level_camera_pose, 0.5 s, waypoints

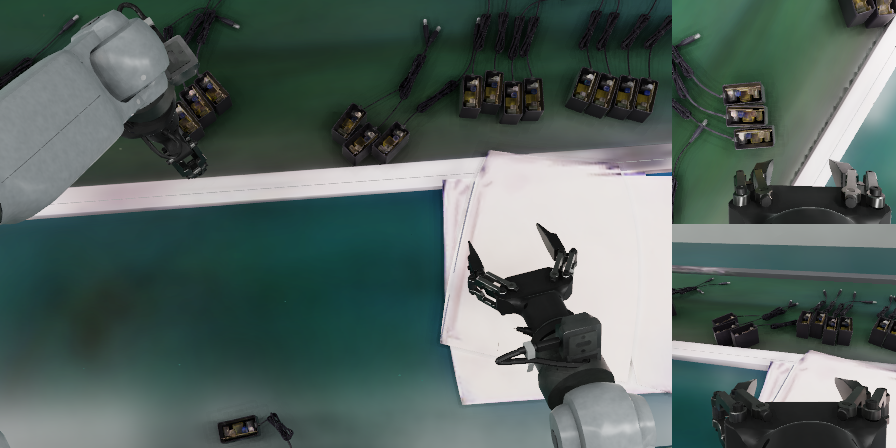R 211 1149 267, -21 57 80, 97 0 26, 89. L -196 1178 385, 11 99 2, 59 -5 -81, 65. Camera 1252, 0 97 24, 100 0 0
R553787317479557580597500526089 L451794346511599502559495419065

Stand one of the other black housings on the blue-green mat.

L447795361501600500564499423066
